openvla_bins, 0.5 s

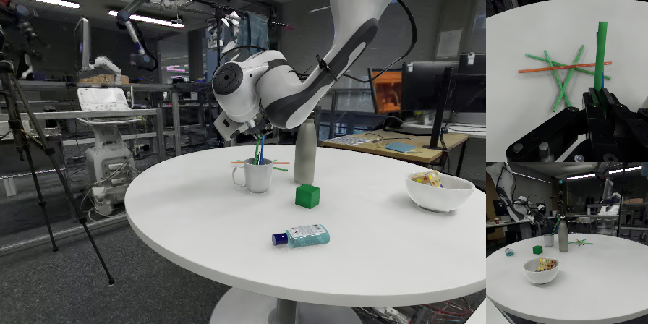R 50 -88 843, 24 23 94, 96 8 -26, 7. Camera 305, 1 -97 -26

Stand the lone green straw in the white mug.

128 128 128 128 128 128 1
